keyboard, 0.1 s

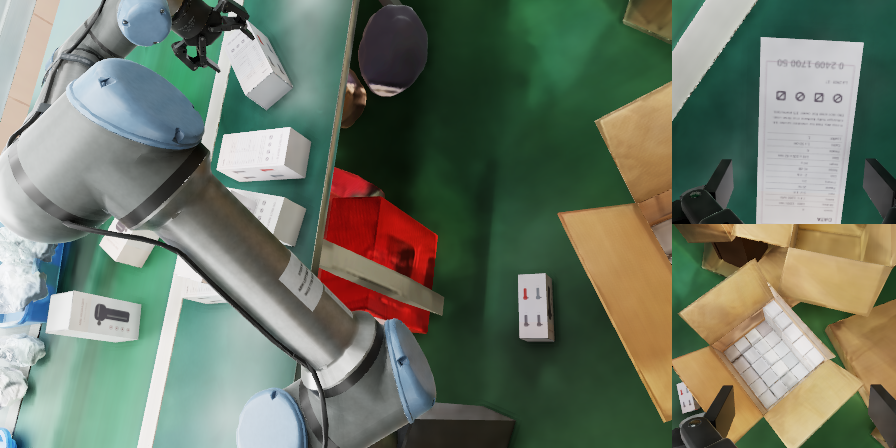R 188 436 96, 18 89 42, 93 -1 -38, 88. L -672 745 681, 0 100 0, 87 0 49, 88. Camera 1584, -49 81 32, 86 51 0

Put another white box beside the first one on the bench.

-
